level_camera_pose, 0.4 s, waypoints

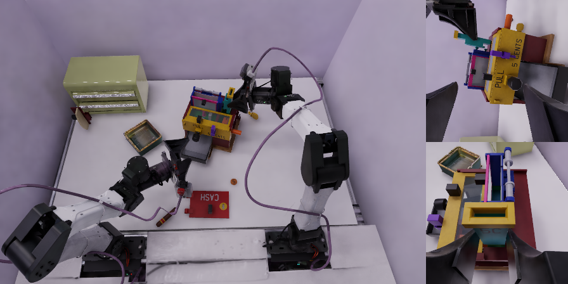R 75 749 618, -93 25 26, 27 -2 96, 34. L -73 769 418, 86 9 50, 7 95 -30, 86. Camera 958, 1 86 51, 100 -1 0
R519687404407525526527498596034 L482692355586509550507595470086

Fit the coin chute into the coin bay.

R519689404407526526527500596000 L482692355586509550508595470087
